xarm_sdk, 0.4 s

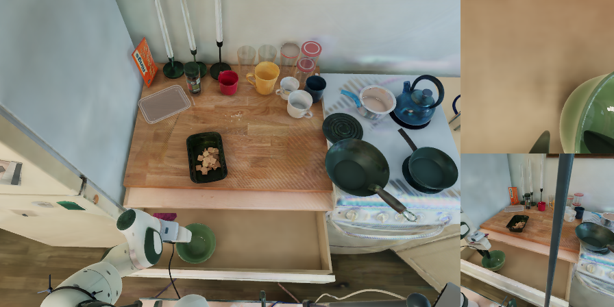R 321 127 -96, -3 -32 -95, -8 -94 33, 39. Camera 107 -83 1108, 45 0 -89, -1 -100 -1
arm.set_servo_cartesian([320.6, 127.1, -95.7, 161.0, 0.3, -5.0])
arm.set_gripper_position(418)

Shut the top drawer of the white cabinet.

arm.set_servo_cartesian([324.8, 135.7, -23.3, 160.9, 0.4, -4.9])
arm.set_gripper_position(424)
